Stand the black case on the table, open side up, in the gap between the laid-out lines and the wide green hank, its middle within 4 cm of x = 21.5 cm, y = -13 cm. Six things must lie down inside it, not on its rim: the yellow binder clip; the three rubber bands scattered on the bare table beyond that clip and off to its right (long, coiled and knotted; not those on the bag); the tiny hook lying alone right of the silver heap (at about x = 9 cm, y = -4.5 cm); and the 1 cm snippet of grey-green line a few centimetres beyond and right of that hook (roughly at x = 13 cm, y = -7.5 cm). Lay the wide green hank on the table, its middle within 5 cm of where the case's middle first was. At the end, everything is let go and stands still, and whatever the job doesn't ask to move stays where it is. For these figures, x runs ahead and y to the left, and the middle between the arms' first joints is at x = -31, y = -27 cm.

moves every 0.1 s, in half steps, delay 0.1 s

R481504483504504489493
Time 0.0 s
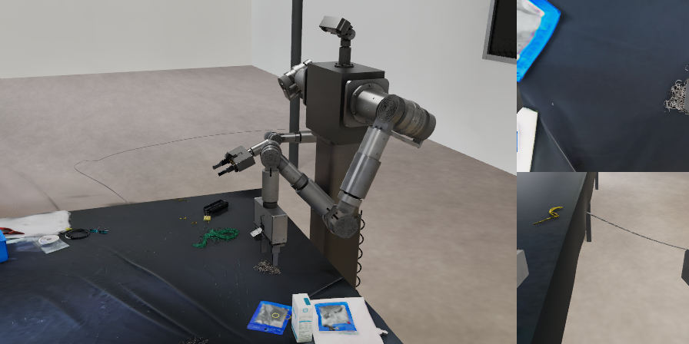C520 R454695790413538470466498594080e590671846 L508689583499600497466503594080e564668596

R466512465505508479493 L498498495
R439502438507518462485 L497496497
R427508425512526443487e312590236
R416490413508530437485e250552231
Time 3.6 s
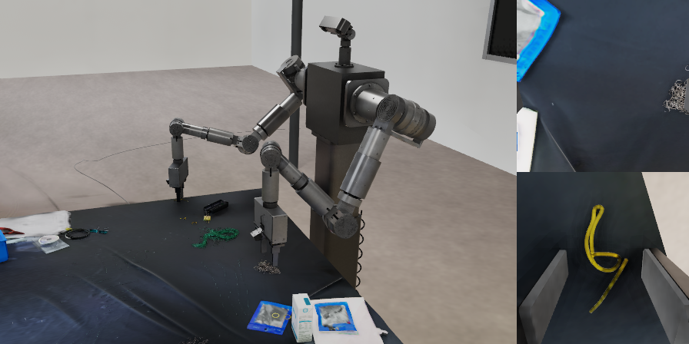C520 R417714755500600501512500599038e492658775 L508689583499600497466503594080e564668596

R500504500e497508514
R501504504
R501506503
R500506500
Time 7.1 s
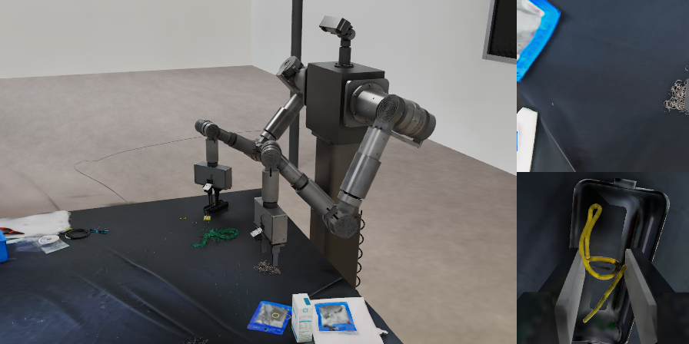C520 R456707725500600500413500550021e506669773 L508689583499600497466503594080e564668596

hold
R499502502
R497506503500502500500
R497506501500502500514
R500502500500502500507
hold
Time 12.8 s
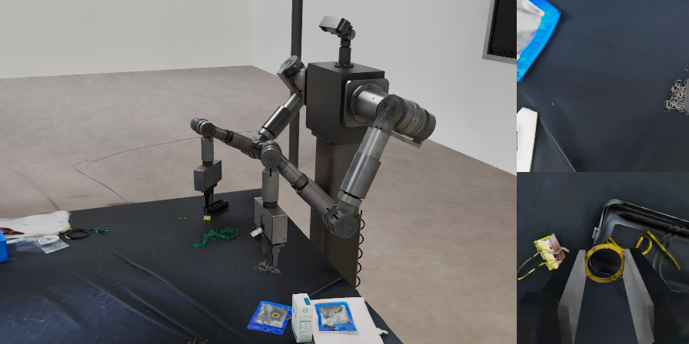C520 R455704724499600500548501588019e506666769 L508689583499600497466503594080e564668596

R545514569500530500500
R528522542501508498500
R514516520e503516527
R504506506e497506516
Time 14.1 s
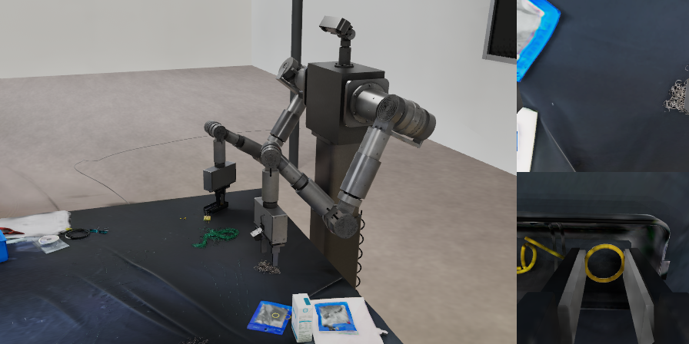C520 R462712734500600499561501579023e515675778 L508689583499600497466503594080e564668596

hold
hold
hold
hold
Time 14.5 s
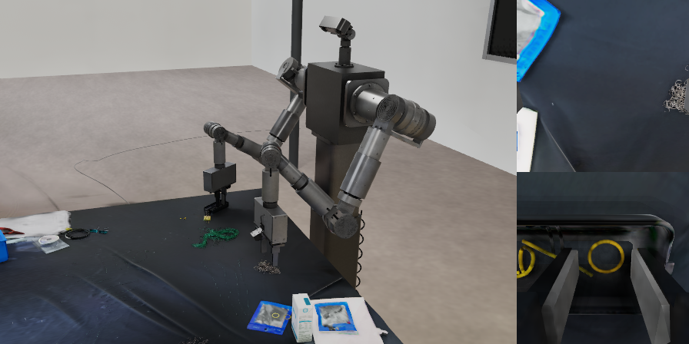C520 R462712734500600500561500579027e514675779 L508689583499600497466503594080e564668596

hold
R497482497
R493464495
R478466484499494502500
R464472475499486502500
R446486462500460500500
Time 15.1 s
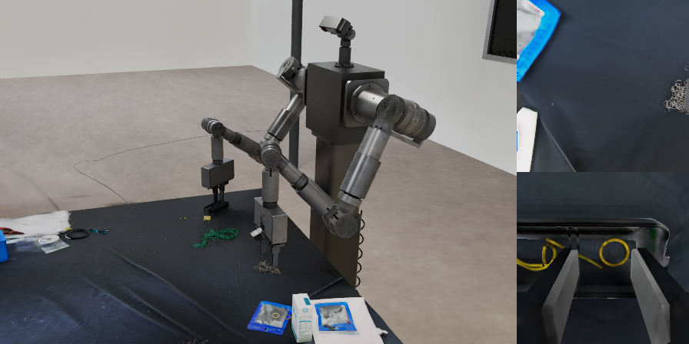C520 R460707733500600500560500580027e509672777 L508689583499600497466503594080e564668596

R431496450500434500500
R425498448501422503500e416448498
R426498452501420503500e420444497
R417498453501420503500
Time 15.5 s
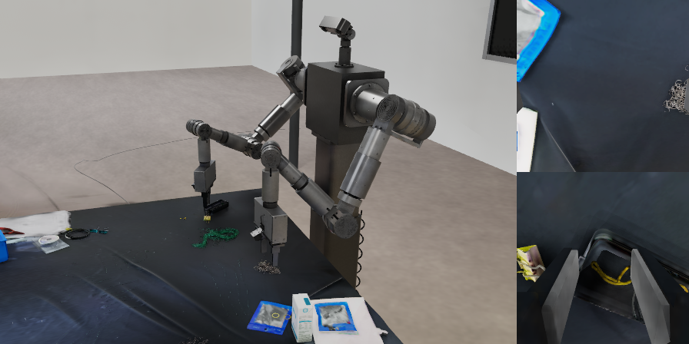C520 R447707721500600499512501599027e496663774 L508689583499600497466503594080e564668596

R419498448502424501500
R433504455502456501500
R446508462500484500500
R471514479
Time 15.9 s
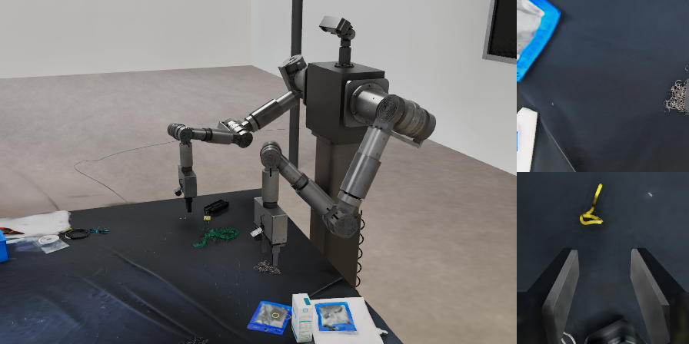C520 R431708712500600500469500595027e484649770 L508689583499600497466503594080e564668596

R489518490
R496512494
hold
hold
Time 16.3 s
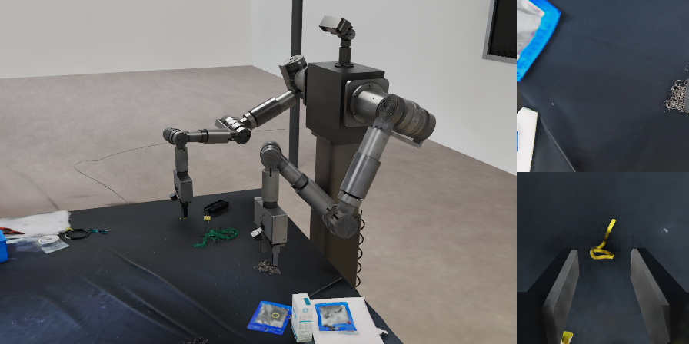C520 R428711710500600500467500595027e482645767 L508689583499600497466503594080e564668596

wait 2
R501512498
R503524497500498500500
R504522499
R502518501
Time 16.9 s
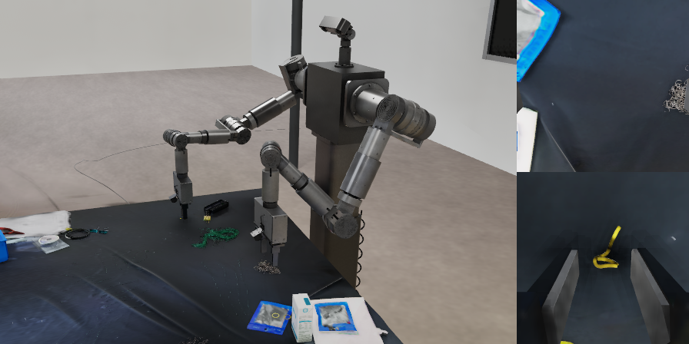C520 R428714709500600499467500594027e483645767 L508689583499600497466503594080e564668596

R500510500500500500481
R501504503500500500481
R501502503500500500495
R500500500500500500495
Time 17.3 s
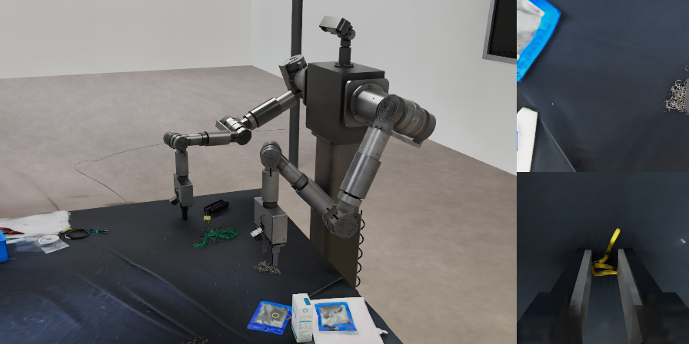C520 R428716709500600500467500594013e483646767 L508689583499600497466503594080e564668596

R500500500500500500495
R500476500500498500490
R500450500500496500490
R510448508499468502490
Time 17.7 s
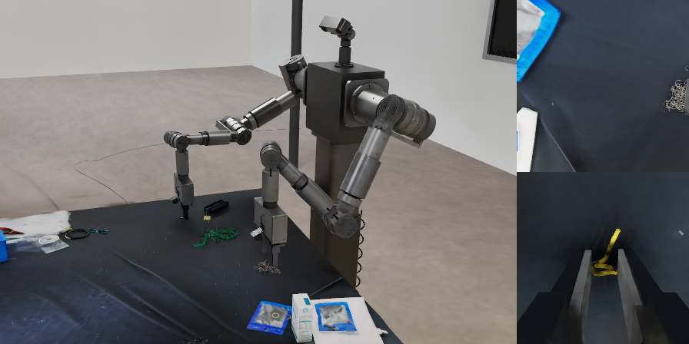C520 R429713710500600500465500594013e483646768 L508689583499600497466503594080e564668596

R519456517499442502490
R532478530499424502490
R543496539500410500490
R543502541502408501490e517548542
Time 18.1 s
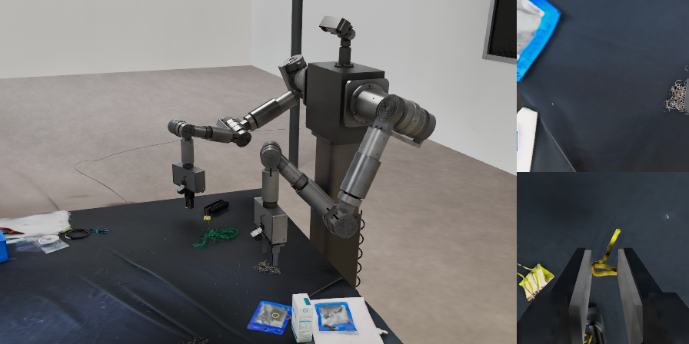C520 R435704713500600499424501565013e483650773 L508689583499600497466503594080e564668596

R538506541501410503490e515542541
R544506537500408500490
R541506540502406501490
R540502542502408501490
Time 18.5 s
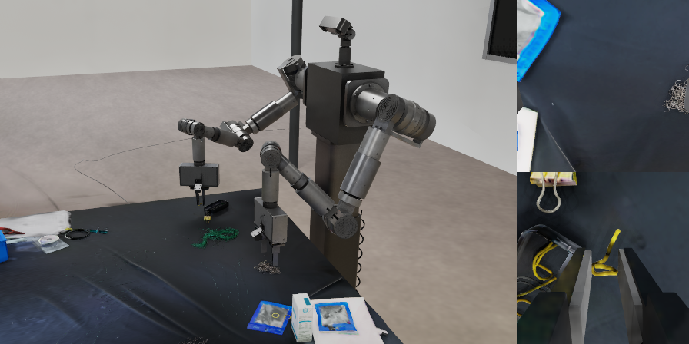C520 R445705721500600499400500498013e485658783 L508689583499600497466503594080e564668596

R542502543500408500490
R550504550500408500490
R555504555501410503490e507526564
R547510546501444503490e517526548
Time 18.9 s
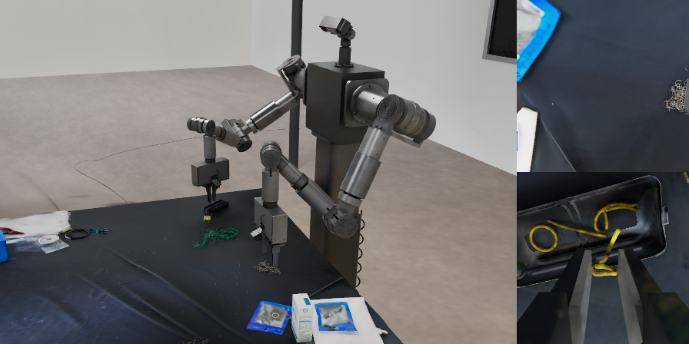C520 R455705729500600499427499432013e484662795 L508689583499600497466503594080e564668596

R539518535500482500490
R520512520
R504504508
hold
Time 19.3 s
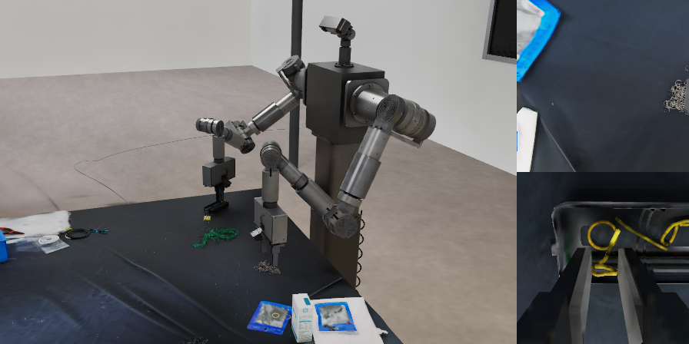C520 R461707735499600499439499421013e487667802 L508689583499600497466503594080e564668596

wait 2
R503514499
R503526499500502500490
R502526501
R502522501
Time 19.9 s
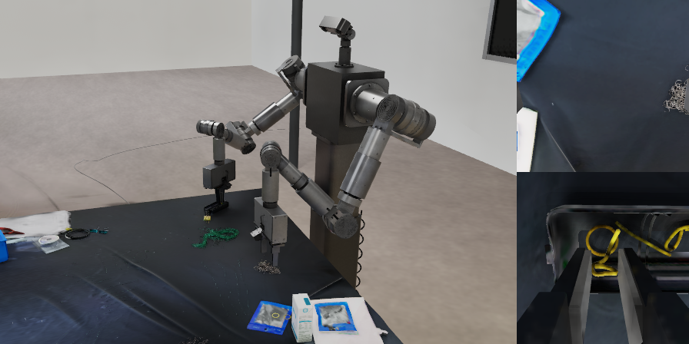C520 R462710735499600499439499421013e488667802 L508689583499600497466503594080e564668596

R502512501503502499514
R502502501503502499507
hold
hold
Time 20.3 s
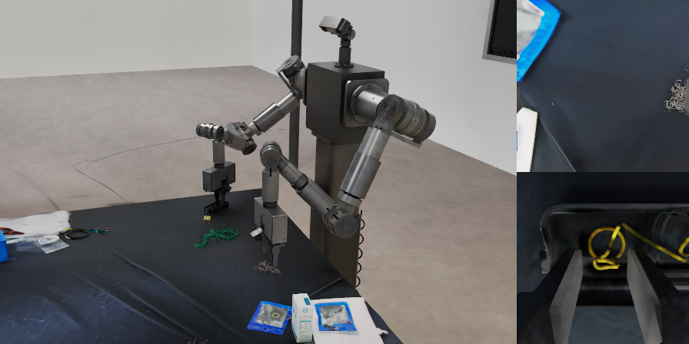C520 R462712736500600500438500421022e488668802 L508689583499600497466503594080e564668596

hold
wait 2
R498480499
R498460499
R493458485497514501500
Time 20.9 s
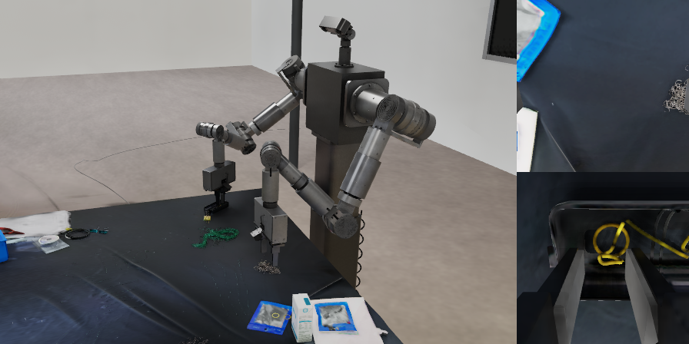C520 R462710736500600501438501421021e488667801 L508689583499600497466503594080e564668596

R487464472497528501500
R483476453500550500508
R477490439500570500508
R479494429498580499510
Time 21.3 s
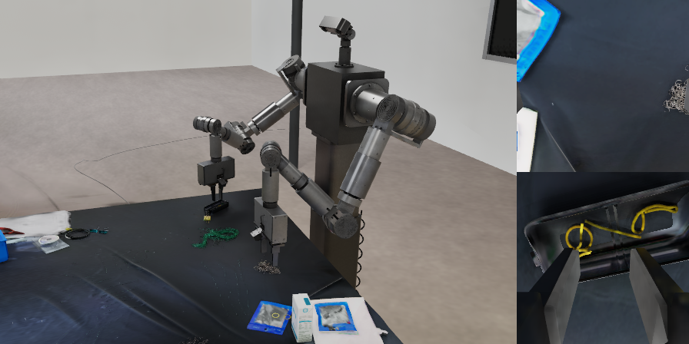C520 R458704730500600501417500444027e487664793 L508689583499600497466503594080e564668596

R479496427498586499507
R479500422498568499500
R474500417498552499500
R484506443500526500500
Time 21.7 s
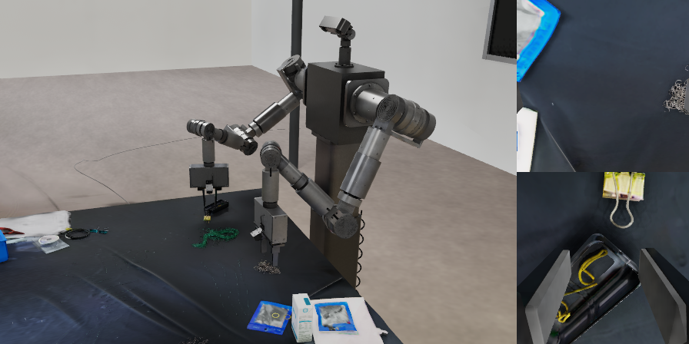C520 R452705715499600501400499498035e490660778 L508689583499600497466503594080e564668596

R493512466
R498510487
hold
hold
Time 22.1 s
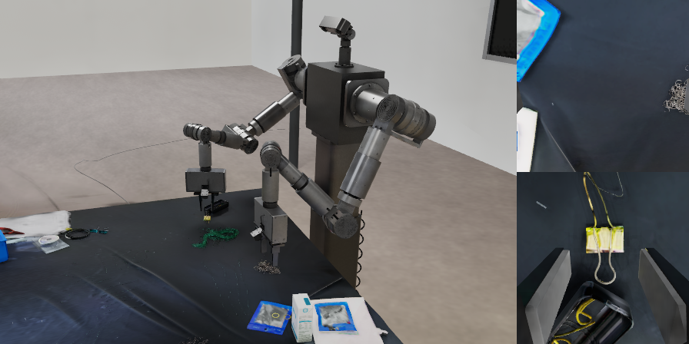C520 R451706708500600500400500506035e490657771 L508689583499600497466503594080e564668596

hold
R499516502500502500500
R499534502500504500500
R501538503
R503534503
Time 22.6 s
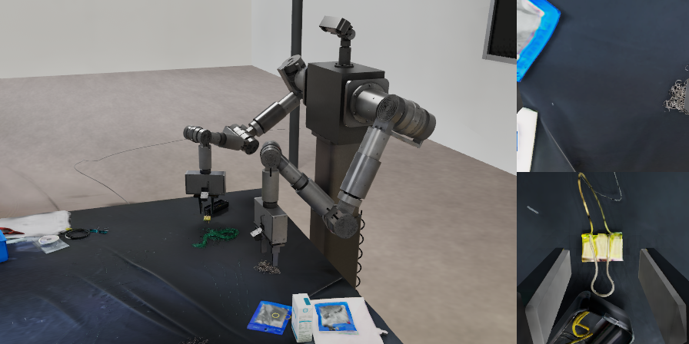C520 R450710708499600500400499506035e491658772 L508689583499600497466503594080e564668596

R501524503
R502518501
R502510501501500498484
R502502501501500498484
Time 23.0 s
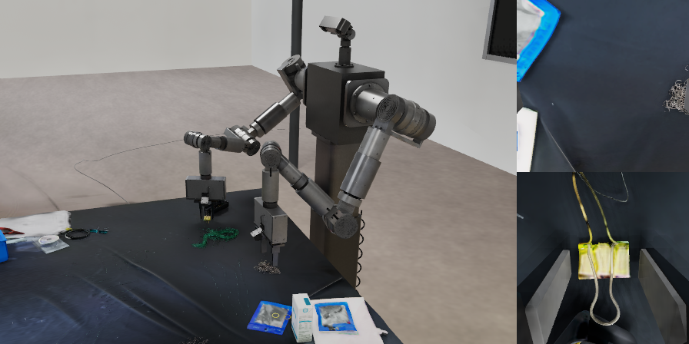C520 R451714708500600500400500507031e492659772 L508689583499600497466503594080e564668596

R500500500500502500494
R500500500500500500495
R500500500498500499495
R500480500500500500505
R500458500
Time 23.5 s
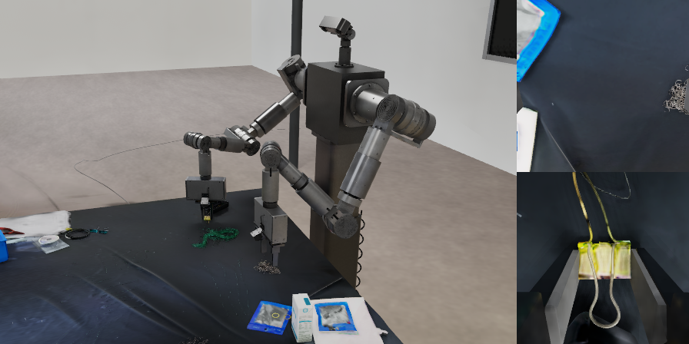C520 R451714709501600501400500507025e492659772 L508689583499600497466503594080e564668596

R499452504497514501500
R500454511497528501500
R510476531500544500500
R518492551500558500500
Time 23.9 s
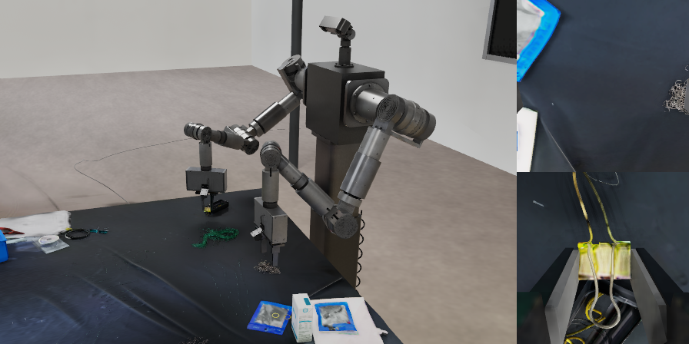C520 R451705711500600500403500522025e492659773 L508689583499600497466503594080e564668596

R526502569500568500500
R529504580500576500500
R524510564498546499500
R517514542498514499500
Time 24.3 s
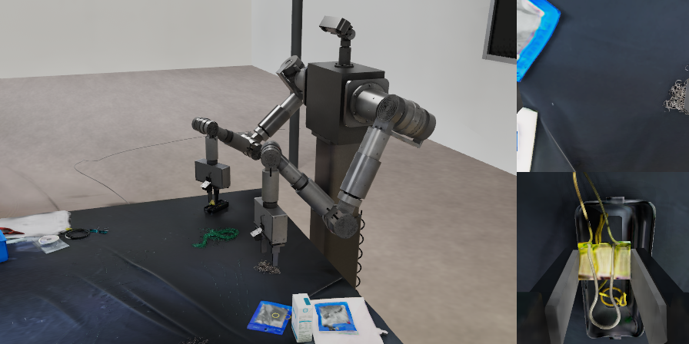C520 R456705724499600501425499566025e498666778 L508689583499600497466503594080e564668596

R509510522
R502504507
hold
hold
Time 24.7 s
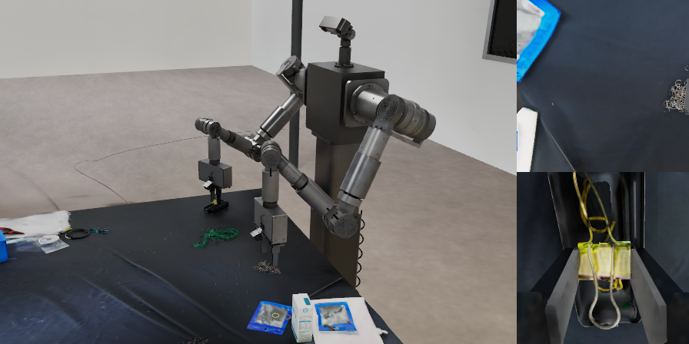C520 R458706729500600500427500569025e500670782 L508689583499600497466503594080e564668596

R501512503
R503522503
R503516503500502500514
R501506503500502500508
hold
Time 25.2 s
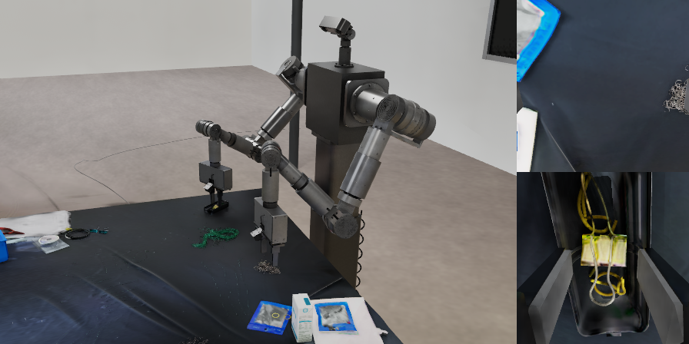C520 R458709729500600500428500569034e502671783 L508689583499600497466503594080e564668596

hold
hold
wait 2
R502480501500500500495
R503462503500500500495
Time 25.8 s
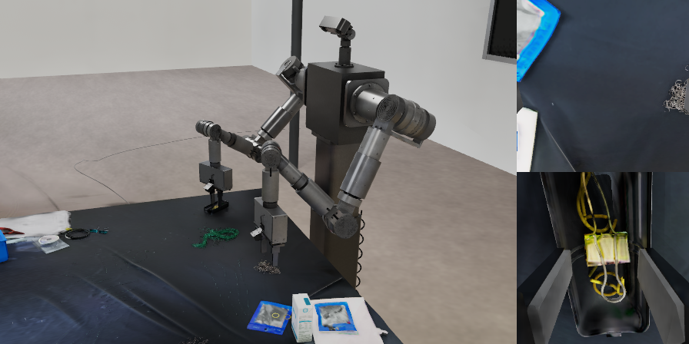C520 R459708729500600500428500569033e501671784 L508689583499600497466503594080e564668596

R507470511491464507495
R513482517480428514500
R514498526476416513500
R514504526475410510500
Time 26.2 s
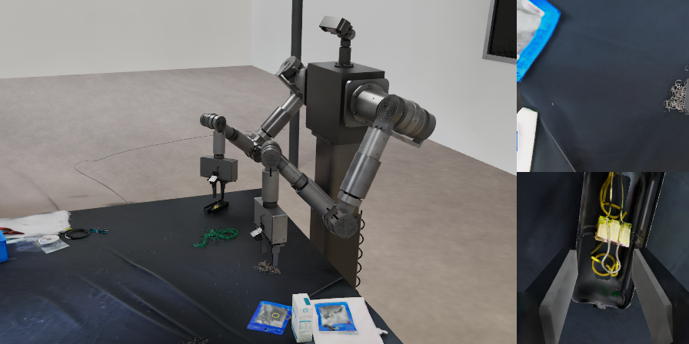C520 R461702730496599488408501539028e500673791 L508689583499600497466503594080e564668596

R511506527473412503495
R510506527473412497495
R510504525475412493500
R510502525476412489500
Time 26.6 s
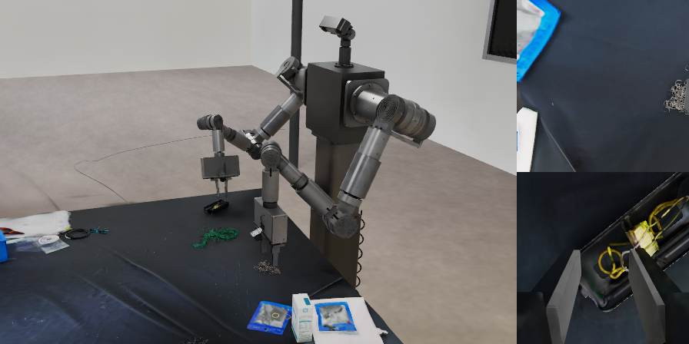C520 R465703734511594469405500468025e498675808 L508689583499600497466503594080e564668596

R510502527479418486500
R511502527483424483500
R504500514491460488500
R495498502499494497500
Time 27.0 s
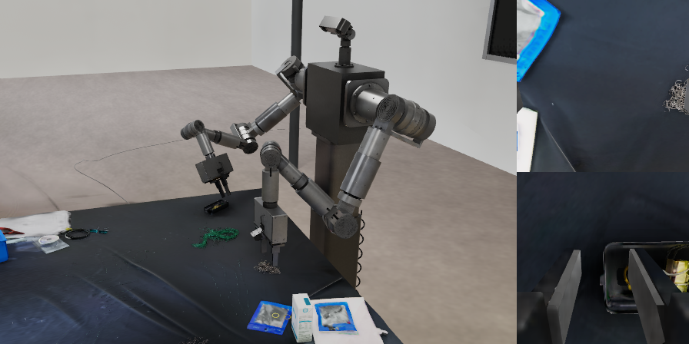C520 R468703739539587469439499421024e490670812 L508689583499600497466503594080e564668596

hold
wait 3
R500516500
R501534503
R503532503
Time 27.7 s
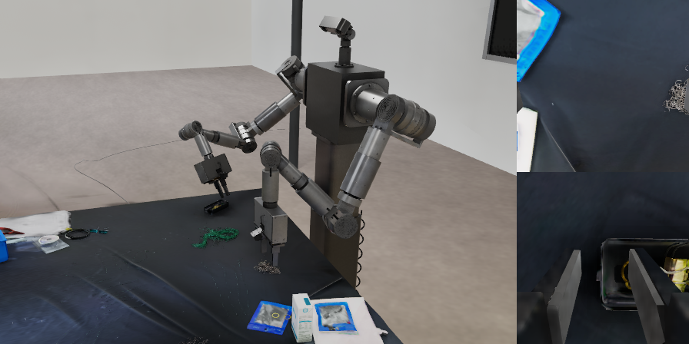C520 R467705739539586469440499420024e490669812 L508689583499600497466503594080e564668596

R503526503
R502522501
R500520500
R500510500502502501476
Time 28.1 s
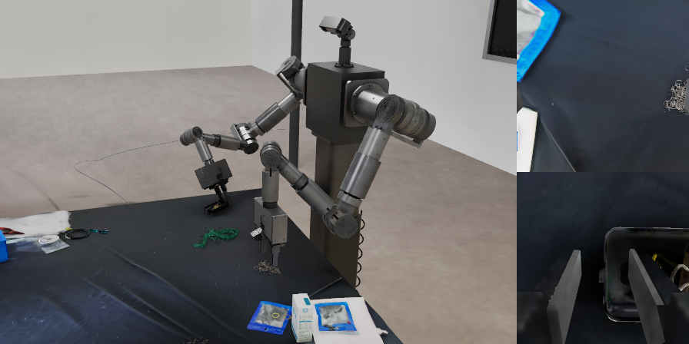C520 R467710739540586469440499420024e491671813 L508689583499600497466503594080e564668596

R502504501502502501476
R500502500500500500495
R500500500
hold
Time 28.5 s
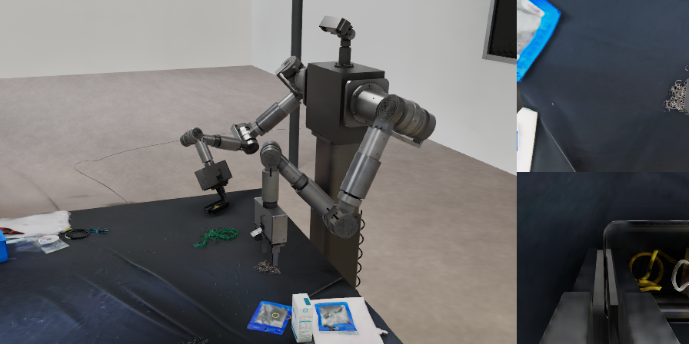C520 R467711739539587470439500421001e492671814 L508689583499600497466503594080e564668596

hold
R500474500
R501448498
R503452467
R506460441499502502500
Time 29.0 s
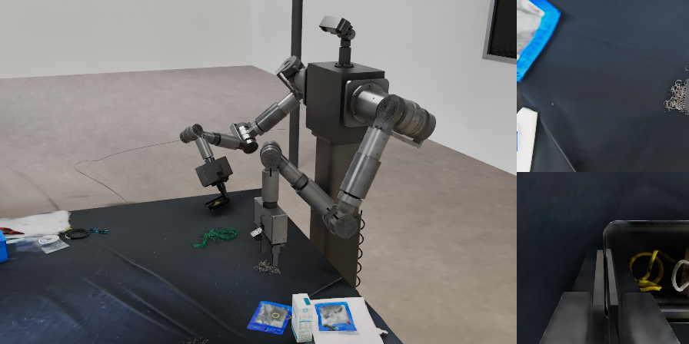C520 R468706739540587470439501421001e491670812 L508689583499600497466503594080e564668596

R515476404498510499500
R520492380498518499500
R525498369498522499500
R525498371500526500500
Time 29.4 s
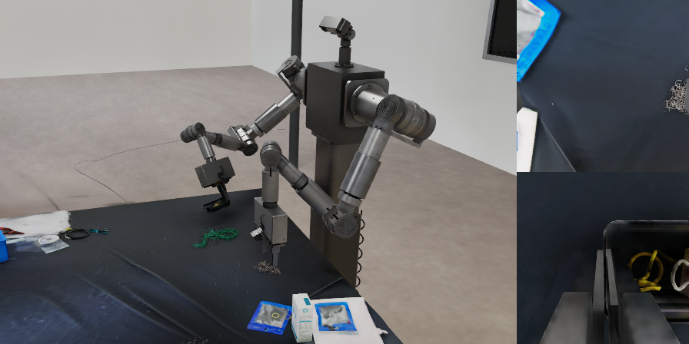C520 R470702719536587466430500428001e491669799 L508689583499600497466503594080e564668596

R527496370500528500500
R527496370497528501500
R527496370498528499500
R529496372498528499500
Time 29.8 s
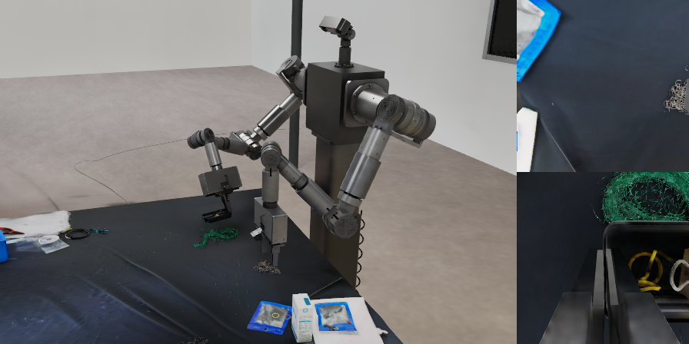C520 R474703692526587458416500446001e497667782 L508689583499600497466503594080e564668596

R529494370498526499500
R531496371500522500500
R529496372500516500500
R527494376498510499500e502442422
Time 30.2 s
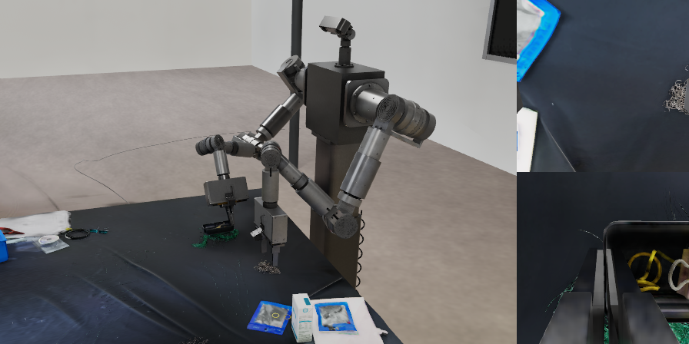C520 R478703665518587454407500464001e502662766 L508689583499600497466503594080e564668596

R521506416e495454449
R510522455
R504514478
R505502493
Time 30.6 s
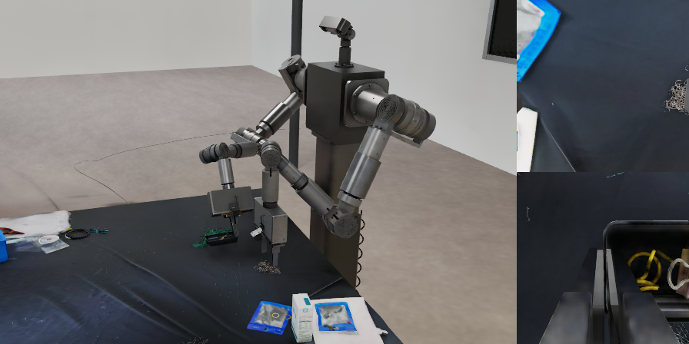C520 R481706649516587453405501468001e503655756 L508689583499600497466503594080e564668596

R500498500
hold
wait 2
R500516500
R500532500
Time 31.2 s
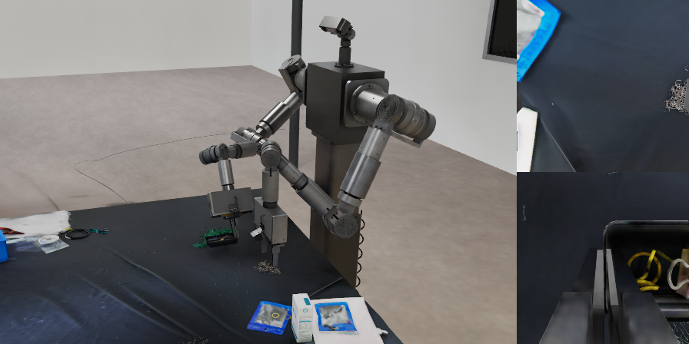C520 R481706649516587453405500468001e503654756 L508689583499600497466503594080e564668596

R502532501
R502526501
R500514500500498500518
R502504501500498500518
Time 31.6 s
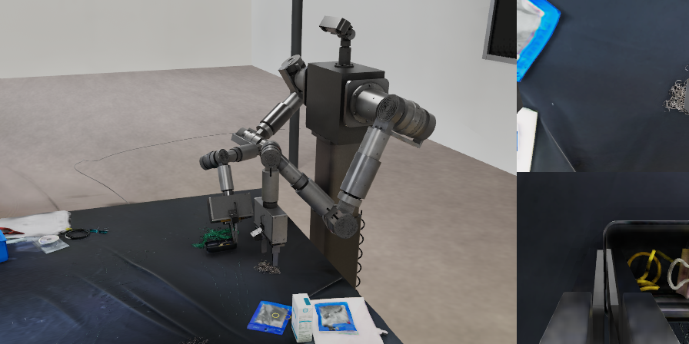C520 R481711649516587452405500468007e504655756 L508689583499600497466503594080e564668596

R502502501502500501506
R500500500
hold
hold
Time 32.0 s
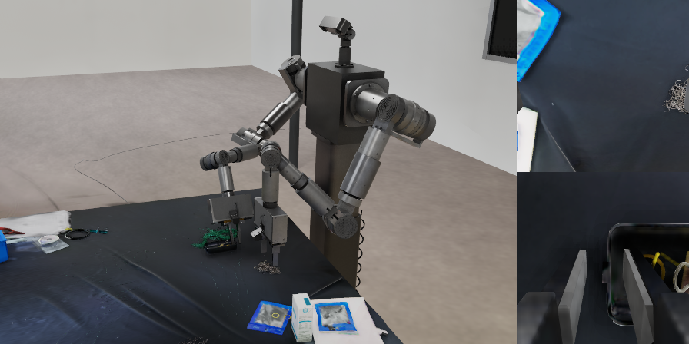C520 R481712649516587453406500467019e504655756 L508689583499600497466503594080e564668596

R499480504
R496460505
R480460514500504500500e474496514
R465470526502510501500e470500523
R446488544513542505504
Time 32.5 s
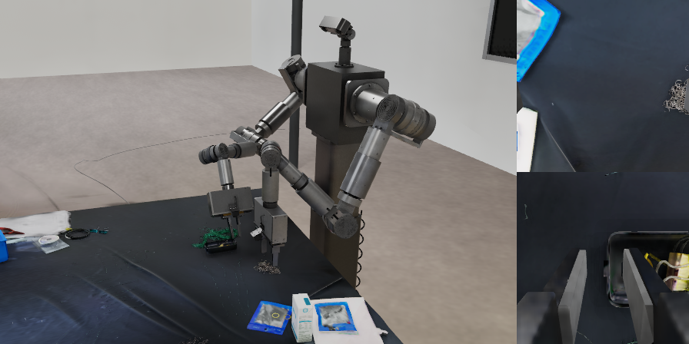C520 R479704651516587453405501470019e502655757 L508689583499600497466503594080e564668596

R436500554521572505500
R441502551523580502507
R447502547525584496506
R450500546524584494507
